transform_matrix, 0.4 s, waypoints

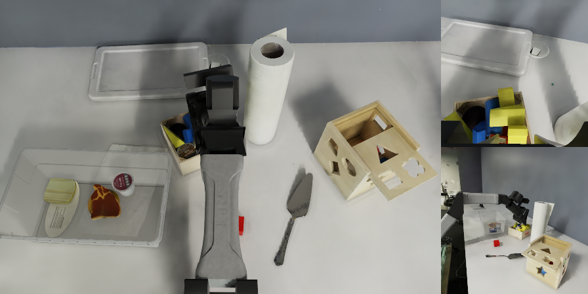R 603 7 109, 79 17 -60, 23 -97 2, 46. Camera 142 -8 780, 51 0 -86, -2 -100 -1
matrix: 0.575 0.229 0.785 0.603 0.155 -0.973 0.170 0.007 0.803 0.024 -0.596 0.109; gripper: 0.046

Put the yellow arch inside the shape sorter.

matrix: 0.599 0.232 0.766 0.618 0.151 -0.973 0.177 0.007 0.786 0.010 -0.618 0.078; gripper: 0.047
